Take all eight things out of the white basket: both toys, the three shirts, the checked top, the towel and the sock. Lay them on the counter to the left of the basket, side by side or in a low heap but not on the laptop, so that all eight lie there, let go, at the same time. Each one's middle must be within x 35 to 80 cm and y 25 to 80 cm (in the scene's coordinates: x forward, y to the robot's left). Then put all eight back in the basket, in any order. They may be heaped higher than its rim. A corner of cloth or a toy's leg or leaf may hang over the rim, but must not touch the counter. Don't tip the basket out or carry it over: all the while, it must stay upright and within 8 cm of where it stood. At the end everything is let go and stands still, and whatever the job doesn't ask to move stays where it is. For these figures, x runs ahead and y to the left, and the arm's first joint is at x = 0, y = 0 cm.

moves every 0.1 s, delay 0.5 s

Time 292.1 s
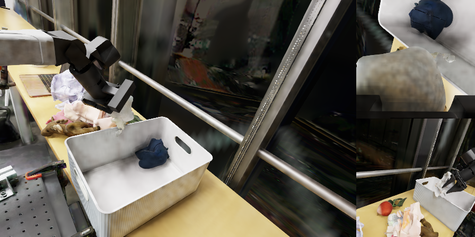C529 R454582393528581552472559424032

R500494501
R500494500
R500494500
R500494500
R500494501
R500494500
R500494500
R500494500
R500495501
R500495500
R500495500
R500495500
R500495500
R500497500
hold
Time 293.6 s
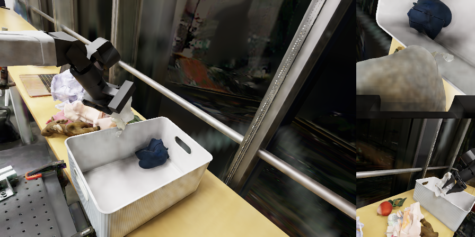C529 R454583392528581552471558424032

hold
hold
hold
hold
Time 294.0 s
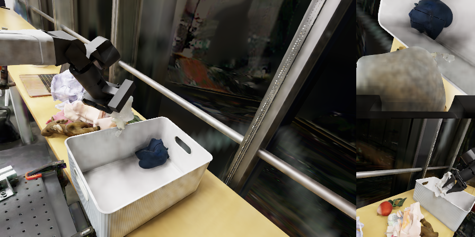C529 R454582393528580553472559425032

hold
hold
hold
hold
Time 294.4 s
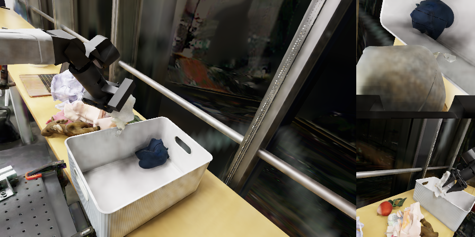C529 R454581393529580553472560425032

hold
hold
hold
hold
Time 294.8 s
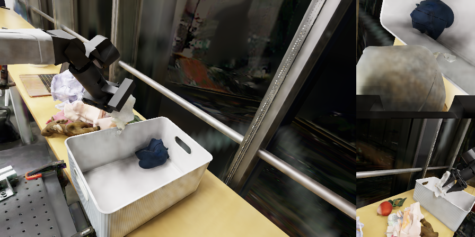C529 R454581393529580553472560425032

R495487503502498499490
R491473506504497498490
R480466513505493497490
R469463520506490496490
R462470523505488497490
R457484524502486499490
R459490523501487500490
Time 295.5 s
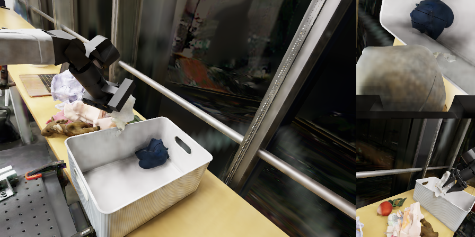C529 R454581393529580553472560425032

R461496525501487500490
R472503520500490500490
R471510522499490501490
R470514524499490501490
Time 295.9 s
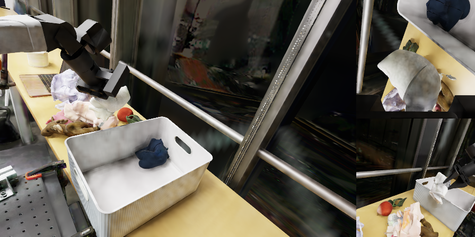C529 R446573398526576559481564426032

R466515529499488501490
R472512525500490501490
R471510527501489500490
R470509526502489500490
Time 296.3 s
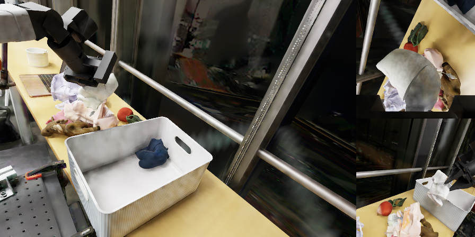C529 R434569404520574564490566426032

R467509530503488499490
R472508527503490499490
R470508529504489499490
R470507531506489499490
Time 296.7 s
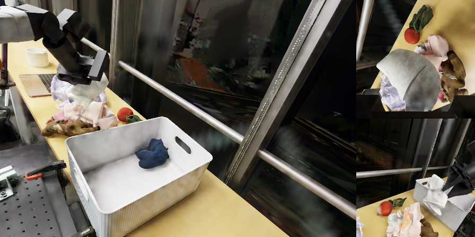C529 R424572409513576564497565424032

R467508534507488499490
R473507530506490499490
R470508530506489499490
R469509531507489499490
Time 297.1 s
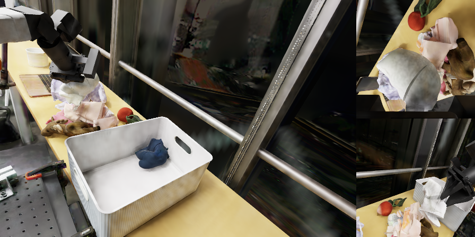C529 R414574414507576565505565424032

R465509534509488499490
R471507530508490499490
R469511530507489500490
R469516530506489500490
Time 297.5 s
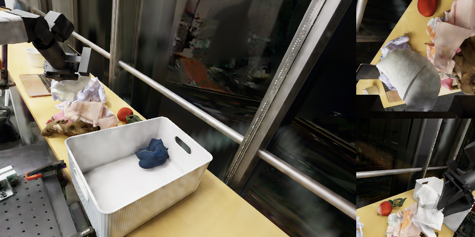C529 R403577420499574568513567427032

R465519533506488500490
R471515528506490500490
R471518526505491500490
R473522525504492499490
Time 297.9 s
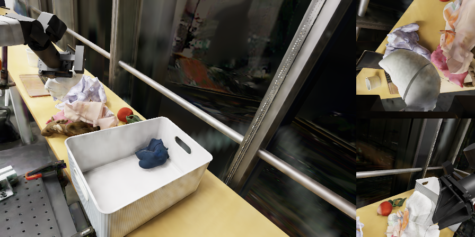C529 R394578426494570571520571432032

R473528527503492499490
R478526524502493499490
R482529519500494499490
R487527515500495499490
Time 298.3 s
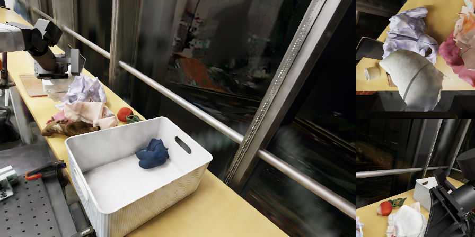C529 R385583432487568572526572436032

R491524514500496499490
R491523514501497499490
R491519513501497499490
R491519512
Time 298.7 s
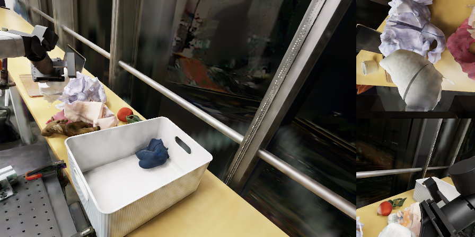C529 R378591436483569571531572438032

R493520511500498499490
R494520511
R495521510499498499490
R495520510
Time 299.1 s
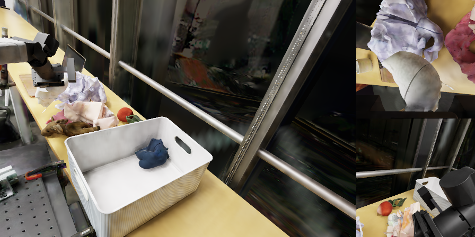C529 R376597438482570569533570437032

R495519509499498499490
R495518508
R495514508
R495512507
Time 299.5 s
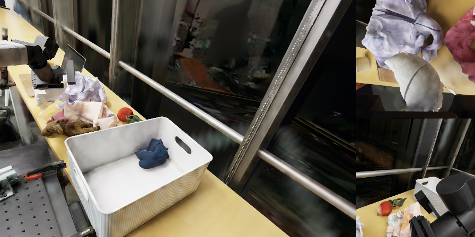C529 R375599438481571568533570436032

R496511507
R496511507
R496511507
R496511507
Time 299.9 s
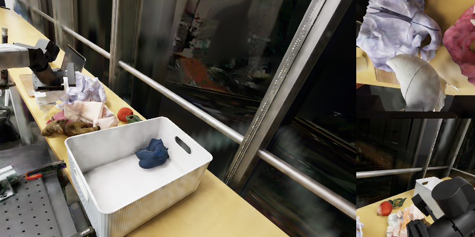C529 R375602439481572567534569436032

R496510505
R498508503
R500503502
R502499502
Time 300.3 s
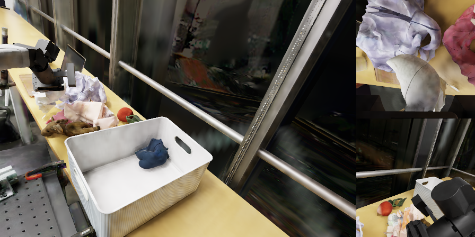C529 R375602440481572567534569436032

R502495502
R502495502
R502495502
R501496501
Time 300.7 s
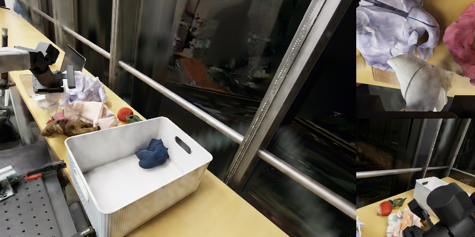C529 R373606440480573566535568435032

R501497501
hold
hold
hold
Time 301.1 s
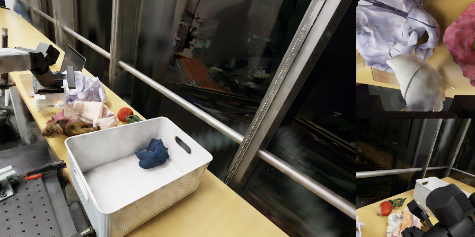C529 R373606441480573566535568436032

hold
hold
hold
hold
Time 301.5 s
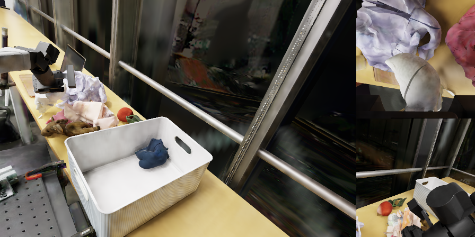C529 R373605441480572567535569436032

R501510499499499499490
R503520500499498497490
R502520500499498497490
R502527499499498497490
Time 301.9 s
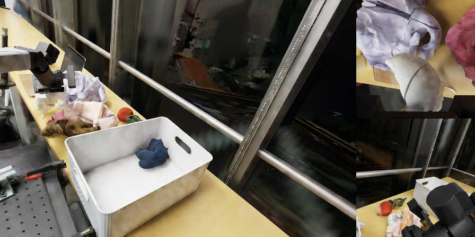C529 R373605441480572567535569436032

R502531499498497497490
R503532498498497497490
R502524500499498498490
R501524499499498498490
R501524497498498498490
R501526497497498498490
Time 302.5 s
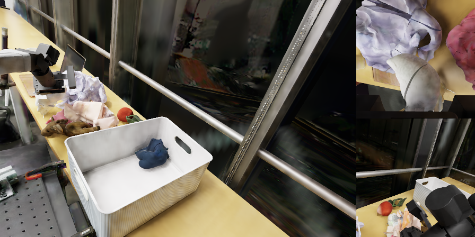C529 R374608441481572567538568438032

R502526496497498498490
R502526497497499498490
R502528496496499499490
R502526495496499499490
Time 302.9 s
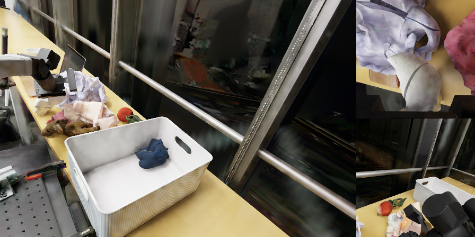C529 R374612442481571568541569440032

R501525494495499499490
R501525493495499500490
R501524493495500500490
R501523493495500500490
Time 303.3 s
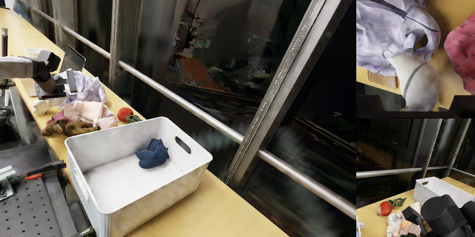C529 R374613443481571568542569441032

R501523493494500500490
R501520493494500500490
R501518493495500500490
R501515493495500500490
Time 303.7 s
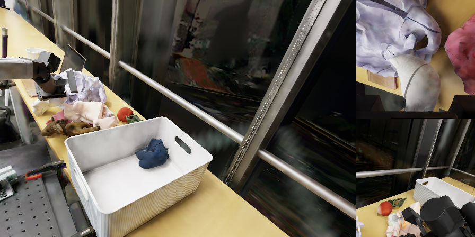C529 R374614443481570569543569442032

R500514493495499500490
R499512493495499500490
R499511493495499500490
R499509493496499500490
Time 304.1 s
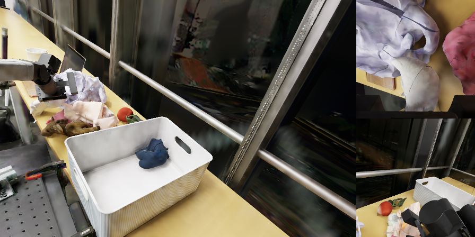C529 R374616443481570569543569442032

R499504496
R499499498
hold
hold
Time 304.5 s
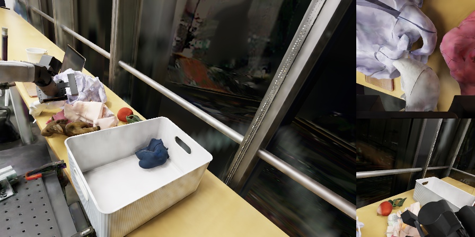C529 R375618442481572567543568440032

hold
R500498500
R500496502
R500495503
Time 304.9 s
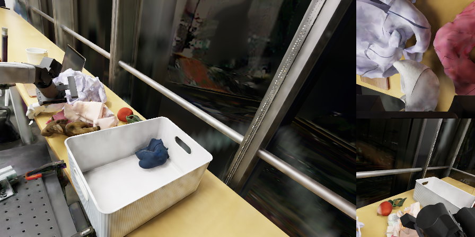C529 R375620441480573565543566439032

R500493505
R501493505
R501493505
R501493505
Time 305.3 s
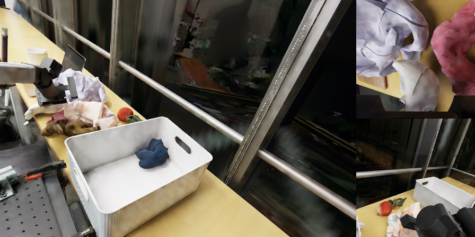C529 R375621440480575564544565438032

R500493504
R500493504
R500493504
R500494504
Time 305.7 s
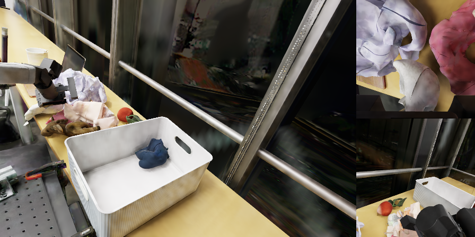C529 R375621440480575564544565438032

R500494504
R500494503
R500494503
R500495503
R500495502
R500495502
R500496502
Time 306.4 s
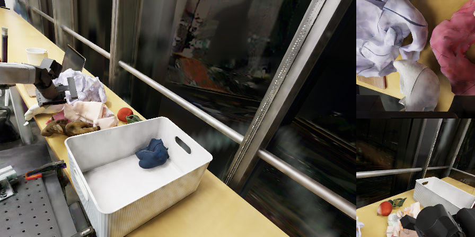C529 R375621440480574564544565438032

R500496501
R500496501
R500496501
R500496501
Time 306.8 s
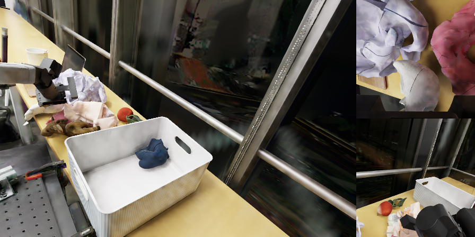C529 R375621441480574564544566438032

R500497501
R503487501501501500490
R506476501502502501490
R514470503504504502490
R521467503504505503490
R527473504503505503490
R527476505504504502490
R522482505504503502490
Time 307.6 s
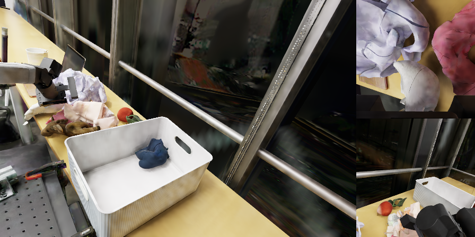C529 R375620441480573565543566439032

R513493502501501503490
R505499501
R502502502
R502510500
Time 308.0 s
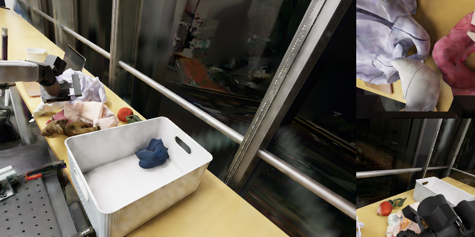C529 R382613444484570569539569439032

R503514500
R504517501498499502490
R503518501
R502517501
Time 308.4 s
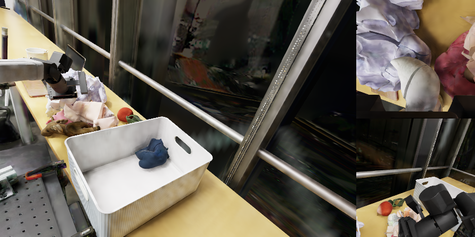C529 R386611445485569571537571440032

R501516500497499502490
R501515500497499501490
R501515499497499502490
R501515498497499502490
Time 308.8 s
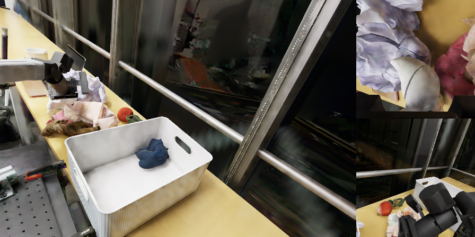C529 R387611445485568571537571440032

R500513497497499501490
R500511497
R501507498
R501504498
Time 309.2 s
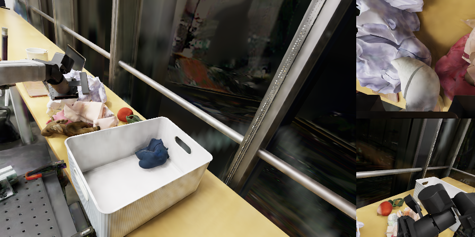C529 R387612446485568572537571440032

R501503498
R501503498
R501503498
R501503498
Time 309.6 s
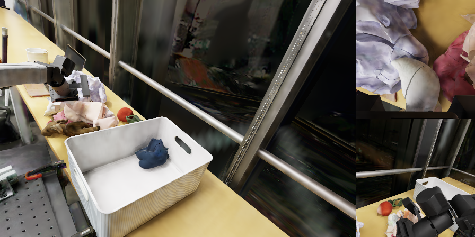C529 R387614445483569570536571439032

R501503498
R501503498
R501503498
R501503498
R501502499
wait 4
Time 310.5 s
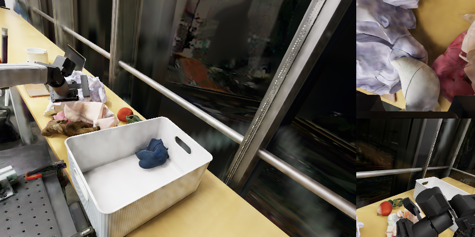C529 R387615445483569570536571439032

R499498501
R500498501
R499498501
R500498501
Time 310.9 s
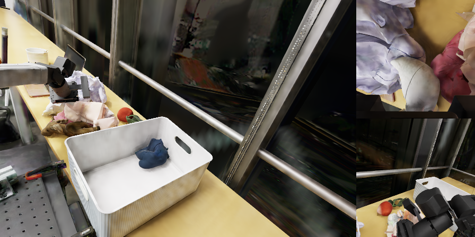C529 R387615445483570569536570438032

R499498501
R499501501
R500504501
R499504501501500500532
R499504501501500500532
R500502501501500500530
R500499502502500500510
R500499502
R500498502
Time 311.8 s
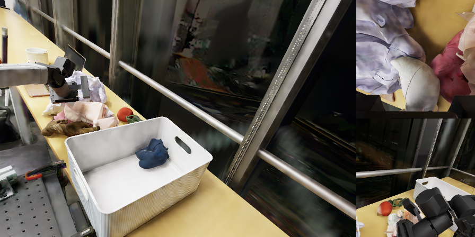C529 R387616445483570569536570438032

R500496502
R500495501
R501485492
R503475483
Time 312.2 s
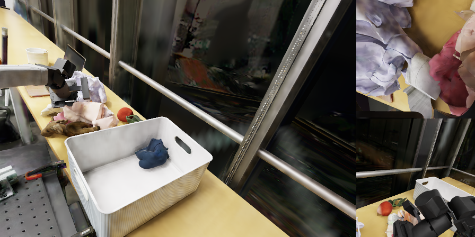C529 R387618444484570569536569438062

R508456474501501501500
R514433472504503500500
R523418477507507500500
R517433484506506501500
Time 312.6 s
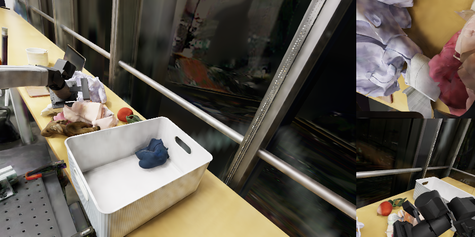C529 R387618445484570569536570438062

R520440486504508501500
R525452482501512503500
R533453477499515503500
R539452475501516503500
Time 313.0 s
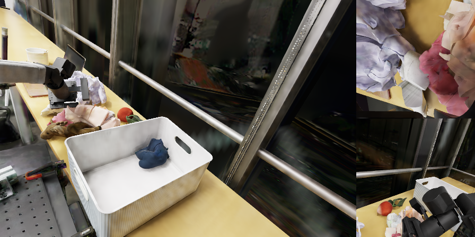C529 R390612438485571568535568436062

R541451474503516502500
R537457474503515502500
R534471473501514502505
R533482473500513503505
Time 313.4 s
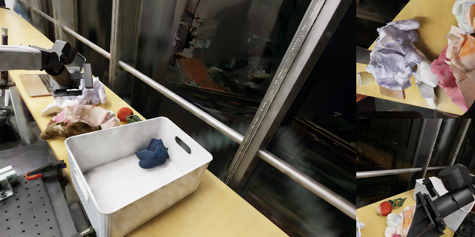C529 R399595434492568573528572437062

R533489473499513503500
R535488474500513502500
R537484475502513501500
R536480476503513500500
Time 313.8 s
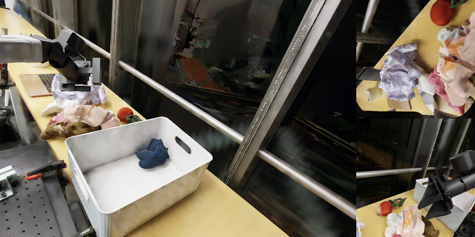C529 R413584428502565576519575436063

R536477477505513500500
R537477478505513500500
R536479478505512500500
R537480478505513500500
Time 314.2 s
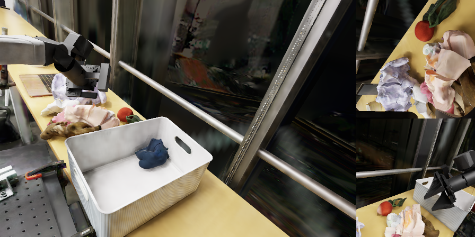C529 R425585420511567573509573432068

R536481478504513499500
R535481478504513499500
R536480478504513499500
R536480477504513499500
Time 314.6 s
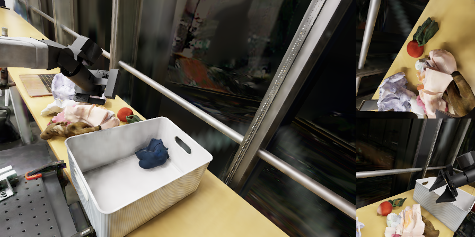C529 R440583412521567571499573432068

R537480477504513499500
R537480477504513499500
R536480478504513499500
R536479479505512499500
